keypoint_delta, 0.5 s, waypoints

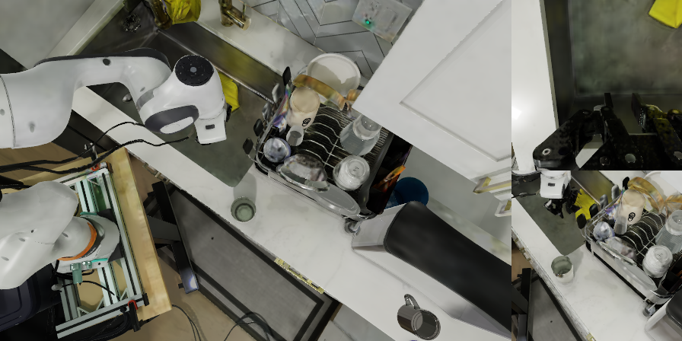R -110 870 317, 1 100 -1, 57 0 82, 29. Camera 1171, 0 97 23, 100 0 0

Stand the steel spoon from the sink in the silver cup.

R398626614519498485484500510
